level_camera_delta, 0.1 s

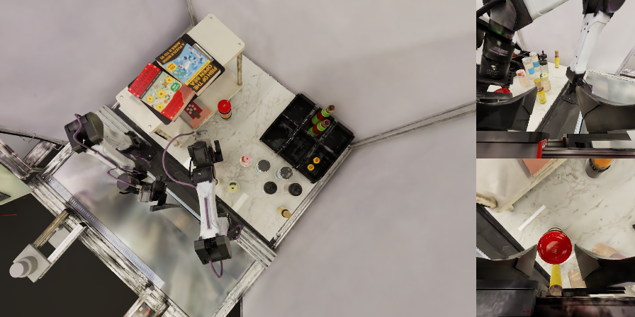R -151 902 135, -12 81 57, 98 0 20, 85. L -248 805 -52, 97 -17 -19, -19 2 -98, 86. Camera 1024, -1 99 13, 100 1 0

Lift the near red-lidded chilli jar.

R496504512503500500497 L500500500500500500499
